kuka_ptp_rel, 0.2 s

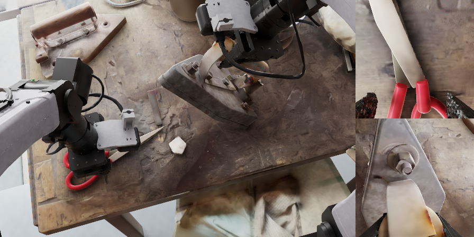R joints 1 95 85 -69 -35 -87, 331 -137 193, 15 57 -80, 99 -4 15, 39. L joints -19 102 60 -47 4 72, 280 131 21, -1 -8 -100, -100 2 1, 65. Camera -21 -6 715, 44 -4 -90, -25 -97 -8

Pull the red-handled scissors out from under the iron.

R: GRIP(0.0)
L: PTP_REL {A1 -0.08, A2 0.19, A3 -0.07, A4 0.23, A5 -0.02, A6 -0.18}
L: GRIP(63.8)
